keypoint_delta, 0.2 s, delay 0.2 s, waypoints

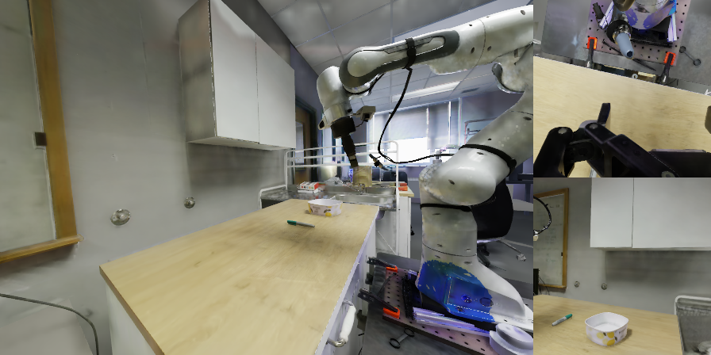R 309 12 616, 25 97 -8, -43 3 -90, 88. Camera 286, 0 6 100, 100 4 0

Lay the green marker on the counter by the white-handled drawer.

R472530536496500492503500506
